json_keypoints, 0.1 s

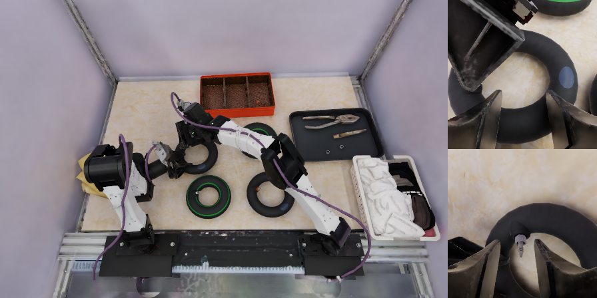R 372 200 66, 33 62 -71, 56 -74 -38, 39. L 308 196 53, 57 -82 -12, -82 -57 3, 50. Camera -160 10 979, 48 4 -88, 1 -100 -4
{"right": {"points": [331.9, 125.9, 151.3, 355.5, 222.0, 77.3, 388.3, 178.7, 54.9]}, "left": {"points": [239.7, 293.8, 66.9, 279.0, 175.9, 53.6, 336.3, 215.9, 51.8]}}

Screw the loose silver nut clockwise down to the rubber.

{"right": {"points": [328.3, 132.3, 138.7, 346.7, 219.3, 53.7, 392.4, 189.8, 50.7]}, "left": {"points": [230.6, 293.0, 53.0, 266.5, 174.6, 36.0, 323.5, 213.7, 26.9]}}
